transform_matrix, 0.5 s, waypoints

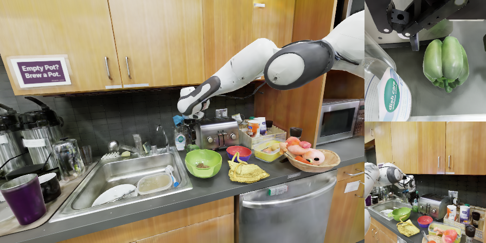R 775 189 109, 12 -8 -99, -96 24 -14, 87. Camera 80 537 409, 90 -38 -21, -40 -91 -8
matrix: -0.253 -0.960 0.120 0.775 -0.966 0.245 -0.081 0.189 0.049 -0.136 -0.989 0.109; gripper: 0.087

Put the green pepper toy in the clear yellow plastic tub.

matrix: -0.256 -0.960 0.117 0.780 -0.966 0.249 -0.068 0.185 0.036 -0.131 -0.991 0.036
